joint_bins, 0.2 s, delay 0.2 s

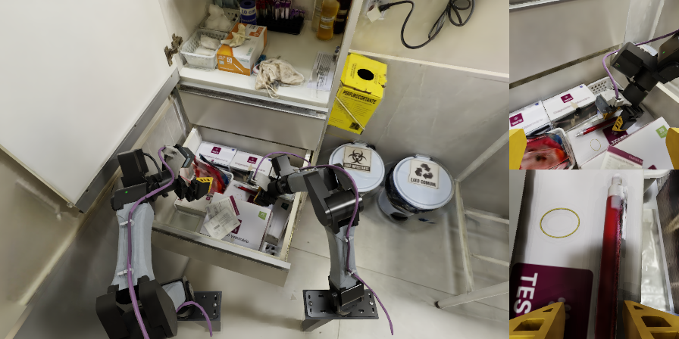R joints 21 123 66 -6 -31 -43, 388 7 -338, 19 62 -76, 95 -32 -3, 34. L joints 16 67 57 -33 59 38, 312 173 -47, 60 -72 -35, -77 -64 1, 92. Camera -128 9 590, 56 1 -83, -1 -100 -2

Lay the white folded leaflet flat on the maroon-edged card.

126 114 132 106 124 122 119 128 128 128 128 128 128 255
